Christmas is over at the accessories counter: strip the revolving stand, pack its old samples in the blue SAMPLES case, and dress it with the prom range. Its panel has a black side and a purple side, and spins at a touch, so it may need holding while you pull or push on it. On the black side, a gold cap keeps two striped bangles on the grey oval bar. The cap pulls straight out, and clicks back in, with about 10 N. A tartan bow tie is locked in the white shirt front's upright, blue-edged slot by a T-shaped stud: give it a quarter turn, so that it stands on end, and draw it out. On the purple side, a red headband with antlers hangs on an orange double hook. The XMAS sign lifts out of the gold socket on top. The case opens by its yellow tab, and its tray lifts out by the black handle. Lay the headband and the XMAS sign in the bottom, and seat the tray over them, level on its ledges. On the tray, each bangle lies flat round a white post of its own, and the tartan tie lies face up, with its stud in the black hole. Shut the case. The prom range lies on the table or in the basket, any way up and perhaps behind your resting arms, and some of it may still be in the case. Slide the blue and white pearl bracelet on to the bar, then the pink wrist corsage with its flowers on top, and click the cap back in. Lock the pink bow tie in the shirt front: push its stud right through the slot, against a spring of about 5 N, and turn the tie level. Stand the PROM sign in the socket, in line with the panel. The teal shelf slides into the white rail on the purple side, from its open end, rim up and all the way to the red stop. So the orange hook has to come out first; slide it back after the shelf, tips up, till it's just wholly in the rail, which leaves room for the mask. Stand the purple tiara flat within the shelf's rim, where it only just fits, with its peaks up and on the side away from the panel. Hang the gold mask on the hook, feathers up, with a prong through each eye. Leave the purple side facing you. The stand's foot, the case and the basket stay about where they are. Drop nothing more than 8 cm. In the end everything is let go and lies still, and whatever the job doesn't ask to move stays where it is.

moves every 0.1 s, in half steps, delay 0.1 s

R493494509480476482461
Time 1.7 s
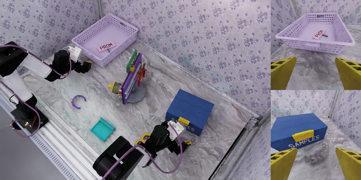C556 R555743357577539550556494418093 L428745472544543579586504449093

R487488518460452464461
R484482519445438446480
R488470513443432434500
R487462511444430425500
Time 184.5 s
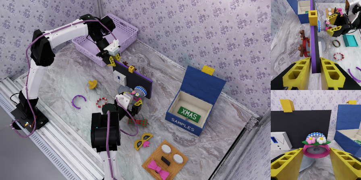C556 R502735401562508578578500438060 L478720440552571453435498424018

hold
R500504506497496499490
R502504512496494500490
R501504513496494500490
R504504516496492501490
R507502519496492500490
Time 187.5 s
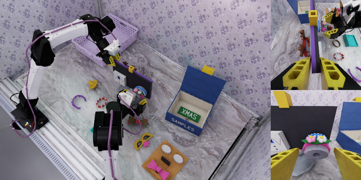C556 R504737404559510580581498441084 L478720440552571453435498424018

R437586419435482503500
R423582405417474506500
R427536416415470518500
R434520427409470526500
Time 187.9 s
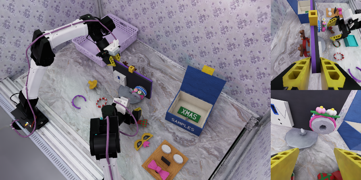C556 R496746395551534579586482452084 L478720440552571453435498424018

R436520434400472534500
R435522435395476540500
R435524431390482544500
R435518424389488546500
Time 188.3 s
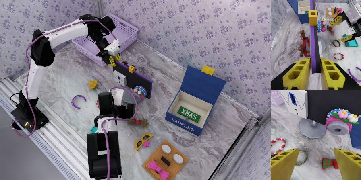C556 R486742395532568566594481473084 L478720440552571453435498424018

R445522435394496542500
R454532436399502538500
R462534440412506533500
R467524446426508530500
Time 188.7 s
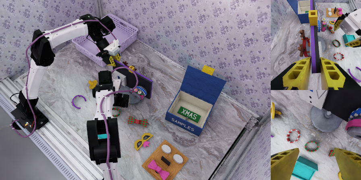C556 R477741397511595530599493485084 L478720440552571453435498424018

R473528463443508524500
R480532482456508519500
R487540473466508511500
R495542459472506506500
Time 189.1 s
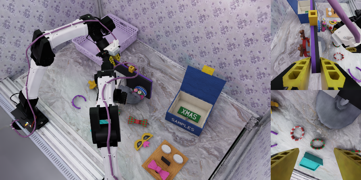C556 R474744399503599514599499484084 L478720440552571453435498424018

R497528454477506502500
R500518460483506500500
R503516463483506500500
R503516463483506500500
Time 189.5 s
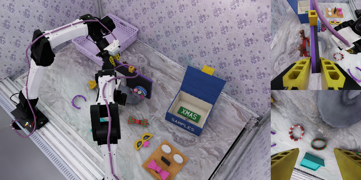C556 R473746398501600510599501484084 L478720440552571453435498424018

R503516463483504500500
R503516463485506499500
R502514467485504499500
R502508478489504500500
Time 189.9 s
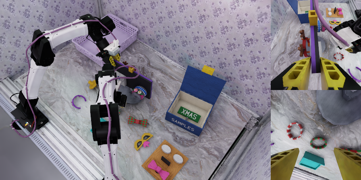C556 R473748396501600506598500482084 L478720440552571453435498424018

R501502491
hold
hold
hold
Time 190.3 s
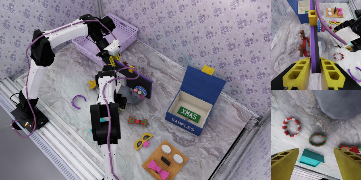C556 R473748393501600502598499481084 L478720440552571453435498424018

hold
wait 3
R503518507506500500500
R505540513511500500500
R505556509508500499500
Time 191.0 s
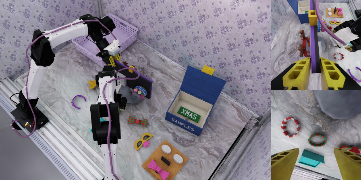C556 R474751393501600501598499481084 L478720440552571453435498424018

R503554507506500500500
R501540515509498501500
R499532515509498501500
R501526513506498500500
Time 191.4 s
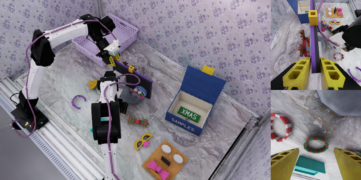C556 R474758392501600501598499480084 L478720440552571453435498424018

R500522511
R499518509
R498512507
R498508507
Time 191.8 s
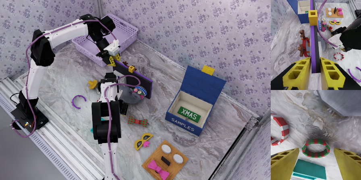C556 R474760392501600501598499480084 L478720440552571453435498424018

R498506507
R500506506
R500506506
R500506504
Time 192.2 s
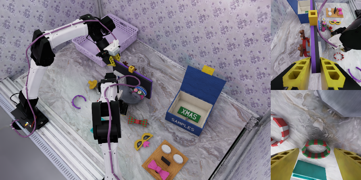C556 R474760392501600502598499480084 L478720440552571453435498424018

R500502504
hold
hold
hold
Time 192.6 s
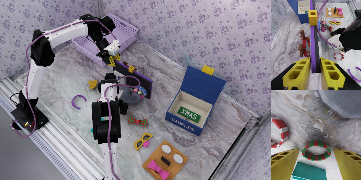C556 R474761393501600503598500480084 L478720440552571453435498424018

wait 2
R498498501
R499496503
R499496503
R499496503
R499496503
R499496503
R499496503
R499496503
R499496503
R501496502
hold
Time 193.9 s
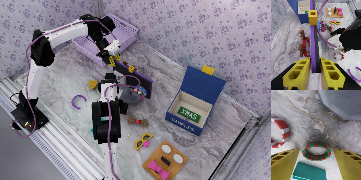C556 R474761394501600504598500481084 L478720440552571453435498424018

hold
hold
hold
hold
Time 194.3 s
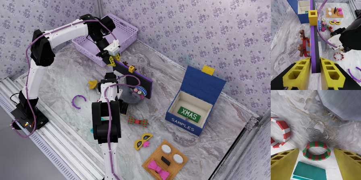C556 R474761393501600504598500481084 L478720440552571453435498424018

hold
hold
R500500500500500500460
R500500500500500500460
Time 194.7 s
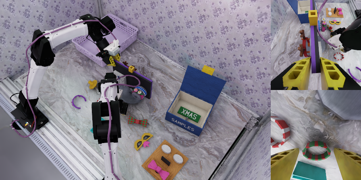C556 R474761393501600503598500481075 L478720440552571453435498424018

R500500500500500500460
R500500500500500500460
R500500500500500500460
R500500500500500500460
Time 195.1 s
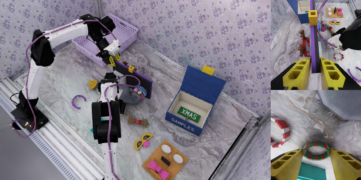C556 R474761393501600503598500481061 L478720440552571453435498424018

R500478496497500499490
R500456489496500500490
R500446496
R499446498502500499490
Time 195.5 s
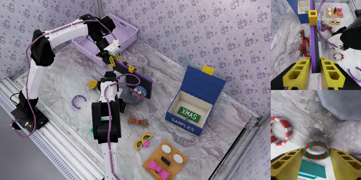C556 R474758393501600502598499481061 L478720440552571453435498424018

R499460498
R500474494
R499476496
R500476500
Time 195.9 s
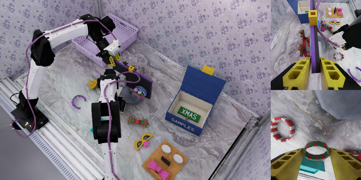C556 R474755393501600501598499481061 L478720440552571453435498424018

R498476501
R499476503
R499476503
R501476502
R501480502
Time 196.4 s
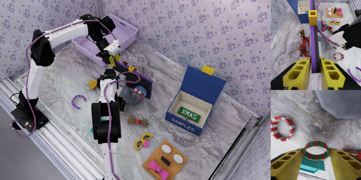C556 R474754393501600501598499481061 L478720440552571453435498424018

R501488502
hold
R502506499
R502506499
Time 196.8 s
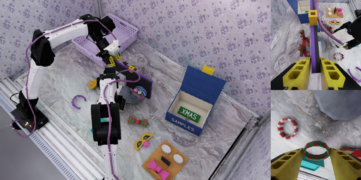C556 R474751393501600504598500481061 L478720440552571453435498424018

R502506499
R502506499
R499506498
R500506500
R502506499
R502506499
R500504500
R499504498
R502504499
R502504499
R502504499
R500504500
R515490471496502500490
R527476442494504500490
R549450404496506500490
R567420384500510500490
R588412387507512502490
R598426392509514501490
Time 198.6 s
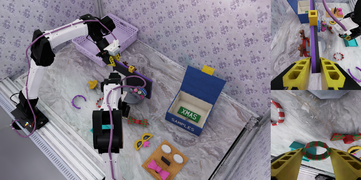C556 R482746380501600501597499476061 L478720440552571453435498424018

R612464395504516500490
R617490398501516502490
R623508406501518502490
R625514414503518501490
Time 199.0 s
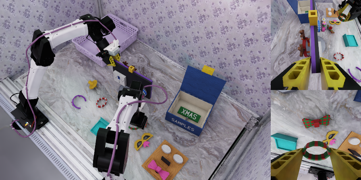C556 R505740361502600502592499461061 L478720440552571453435498424018

R625518423504518500490
R627518430508516499490
R628518432510518498490
R628522432508520499490
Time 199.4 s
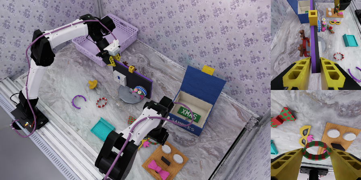C556 R524742348502600500585498448061 L478720440552571453435498424018

R624526442508518499490
R621530454507518497490
R601532474509512496490
R584534485510510494490
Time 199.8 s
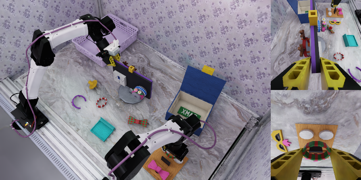C556 R543747334501600498576498435061 L478720440552571453435498424018

R546538497509502496490
R521538505508500499490
R508528510506498500490
R501522508505498502490
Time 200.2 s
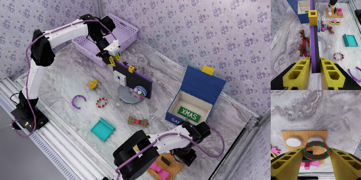C556 R550751332503600499574497432061 L478720440552571453435498424018

R501518508505498502490
R500516506505498502490
R500514506505500502490
R500514506
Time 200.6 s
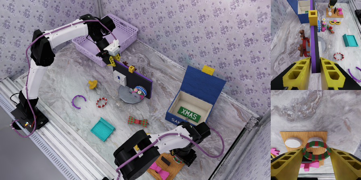C556 R551752332503600500574497433061 L478720440552571453435498424018

R498512505
R498508505
R499504503
hold
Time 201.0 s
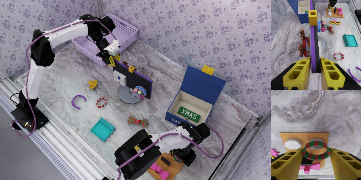C556 R550753333502600501574499433061 L478720440552571453435498424018

hold
hold
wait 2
R503508501501500497490
R506514504503500497490
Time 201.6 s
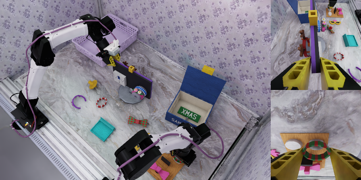C556 R550754333502600502574500433061 L478720440552571453435498424018

R506520504
R506520504
R503520501
R500518500502502499490
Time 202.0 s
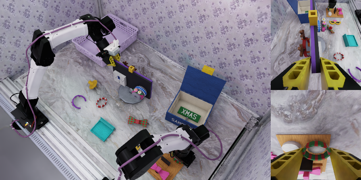C556 R550757333502600502574500433061 L478720440552571453435498424018

R502510499
R505504502
R505500502
hold
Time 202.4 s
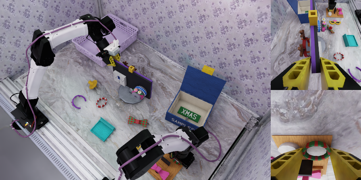C556 R550759333502600503574500432061 L478720440552571453435498424018

hold
hold
R503498501499500498514
R501500502499500498508
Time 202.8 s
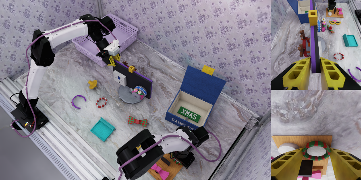C556 R550759333502600503574500432061 L478720440552571453435498424018

R501500502499500498507
R500500500
hold
hold
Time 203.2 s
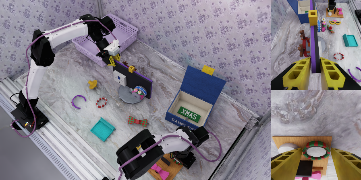C556 R550759333503600503574500432069 L478720440552571453435498424018

hold
R488498492496500506500
R475498486492502512500
R472470487491500510500
R470440490491500510500
R454412479492500507500
R441390473493500503500
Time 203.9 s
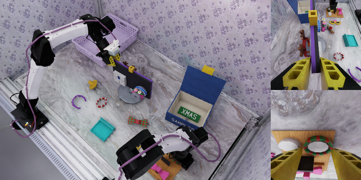C556 R547758331497600500573502432069 L478720440552571453435498424018

R415388457493498498466
R402398445492498497466
R406438444492498497482
R415472447491500499500
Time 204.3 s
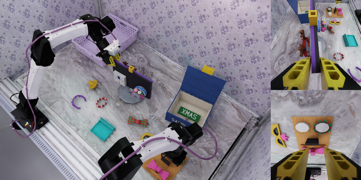C556 R538742327501600501574500433035 L478720440552571453435498424018

R440504461489500504500
R461518470490500506500
R478512481491500504500
R489502487494500500500
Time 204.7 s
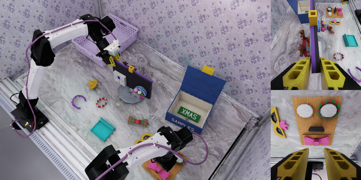C556 R529743322498600498575500433035 L478720440552571453435498424018

R497492493
R498492494
R498492494
R498492494
R496492495
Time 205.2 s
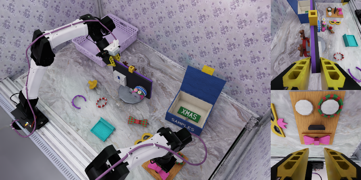C556 R528744321498600497575500433035 L478720440552571453435498424018

R496492495
R496492495
R496494495
R495498498
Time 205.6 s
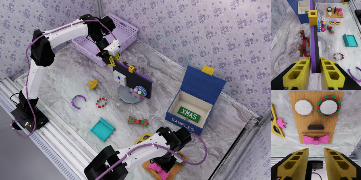C556 R528743321499600496575498433035 L478720440552571453435498424018

hold
hold
hold
hold
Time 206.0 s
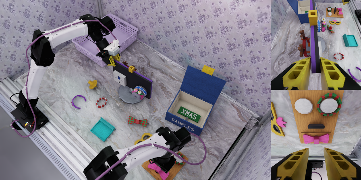C556 R528743321499600496575498433035 L478720440552571453435498424018

hold
R508522503503498497507
R514542508505498496507
R510556505505498496500
R510558505503498497500
R513548506
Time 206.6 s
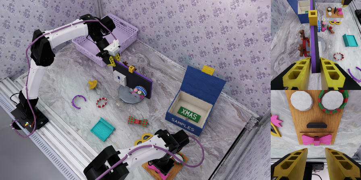C556 R526748319498600495575498433041 L478720440552571453435498424018

R515540507
R514534508504498499500
R510532505
R510526503
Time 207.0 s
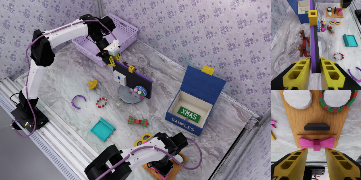C556 R526752319498600495575498433041 L478720440552571453435498424018

R510520503
R510516505
R508516505
R508516505
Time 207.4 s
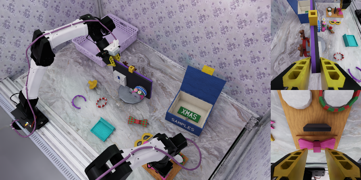C556 R526753319499600496575498433041 L478720440552571453435498424018

R508516503
R506512504
R503506503
R503502503
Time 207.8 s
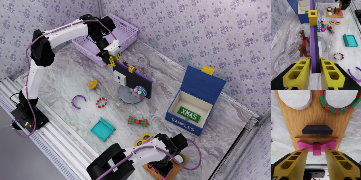C556 R527755320499600496575498434041 L478720440552571453435498424018

hold
hold
hold
hold
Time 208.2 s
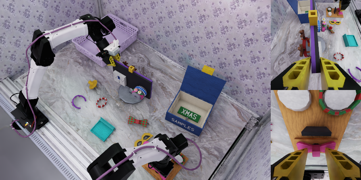C556 R527755320499600496576498435041 L478720440552571453435498424018

hold
R498500501499500503460
R498500501499500503460
R498500501499500503481
R500498500498500501483
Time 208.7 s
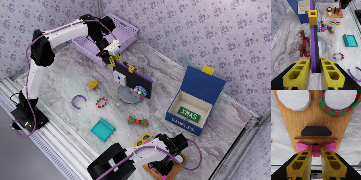C556 R527755320499600496576498435017 L478720440552571453435498424018

R498498501498500501483
R498498501499500503483
R492486495498500505490
R486472490496500506490
R489458494496500506490
R497446499
R503444503501500497490
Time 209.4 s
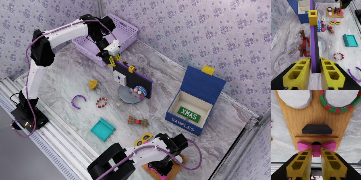C556 R526754319496600494576499434018 L478720440552571453435498424018

R506450504
R500462500
R500468500
R500474500
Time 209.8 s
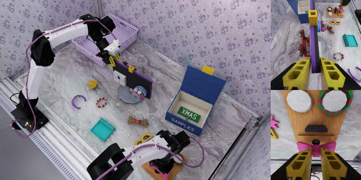C556 R527750320496600494576499434018 L478720440552571453435498424018

R500474500
R501474502
R503474501504500494490
R503478501504500494490
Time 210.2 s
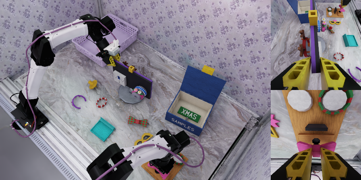C556 R527749320496600494576499434018 L478720440552571453435498424018

R500486500
R500496500
hold
hold
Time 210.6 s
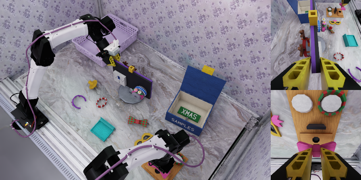C556 R527746320498600496575498434018 L478720440552571453435498424018

hold
R497492520490486485490
R492484540479472467490
R473470585478446448490
R462458615482432436490
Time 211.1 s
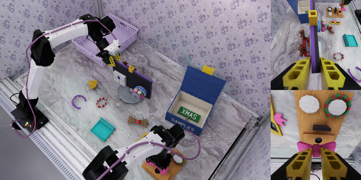C556 R523745326508599490585488449018 L478720440552571453435498424018

R459450640494426427490
R460446654505426423490
R459446661518430423490
R455448667526434424490
